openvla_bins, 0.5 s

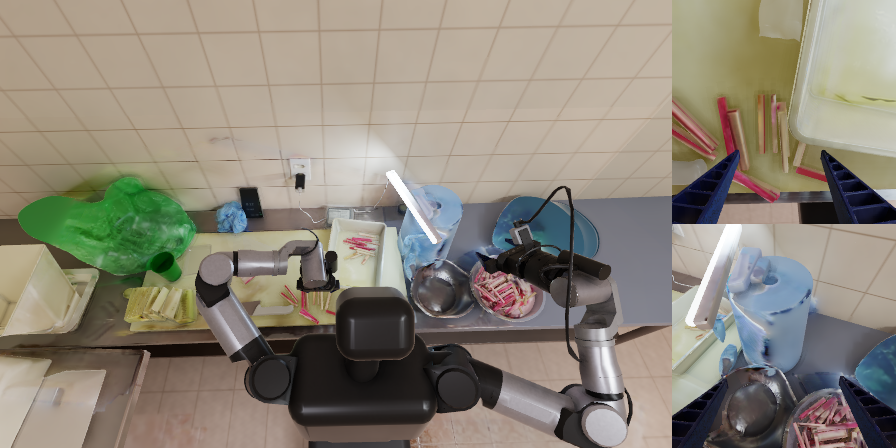R 460 67 1010, -32 -32 89, 91 -36 19, 103. L -58 235 1213, 3 41 91, 100 -1 -3, 76. Camera 1230, -3 -53 -85

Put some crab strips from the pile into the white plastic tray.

128 128 128 128 128 128 255 131 133 130 128 128 128 185
